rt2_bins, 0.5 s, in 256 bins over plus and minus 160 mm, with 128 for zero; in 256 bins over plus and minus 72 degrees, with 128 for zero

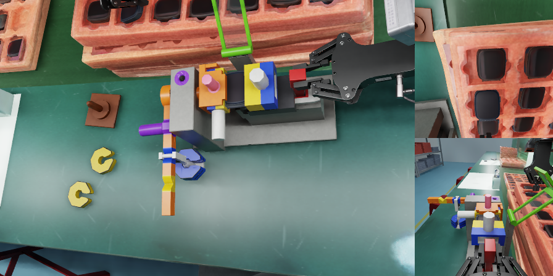R 357 -126 158, -7 98 -18, 100 7 1, 16. L 501 136 168, 0 -26 -96, 100 -2 1, 2. Camera 149 -197 696, 21 34 -92, 8 -94 -34

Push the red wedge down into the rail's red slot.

0 129 129 110 128 128 128 255 128 128 128 128 128 128 251
